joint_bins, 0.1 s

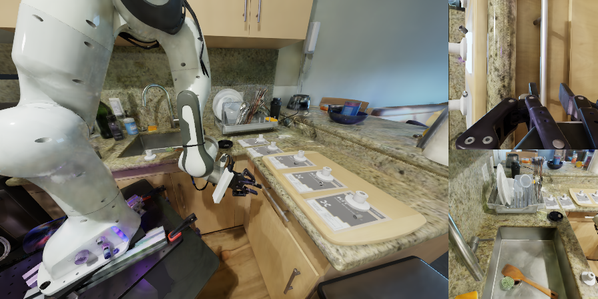R joints -12 30 -2 -146 -139 118 79, 454 -250 112, 54 -73 -41, -35 25 -90, 29. Camera 41 -440 534, 66 60 -46, 66 -75 -2

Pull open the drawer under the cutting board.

127 131 127 132 126 129 128 90
